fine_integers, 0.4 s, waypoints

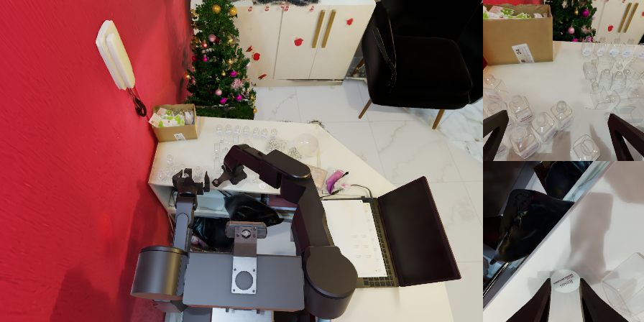R 468 52 12, 1 -1 -100, 78 63 0, 28. L 451 218 100, 94 -2 -33, -2 -100 0, 100. Camera -93 6 1211, 48 1 -88, 4 -100 1
46824,5157,1222,13511,28246,-55,2795,45069,21835,9997,25508,-166,18134,9957

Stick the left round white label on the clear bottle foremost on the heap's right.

46424,4182,5248,13567,28384,-41,2373,45069,21835,9997,25508,-166,18134,9929
